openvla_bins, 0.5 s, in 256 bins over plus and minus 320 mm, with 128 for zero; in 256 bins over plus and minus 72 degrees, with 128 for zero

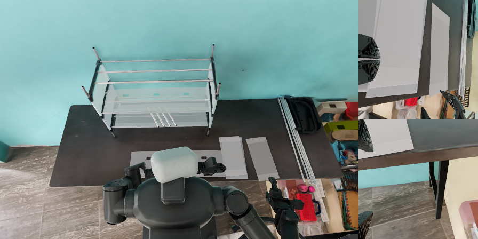R 563 414 1351, 9 -20 98, -9 97 20, 90. L 293 314 1364, 86 11 50, 18 85 -49, 0. Camera 1360, -2 -50 -87

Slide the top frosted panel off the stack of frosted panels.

128 128 127 128 128 127 255 128 128 128 128 128 128 0
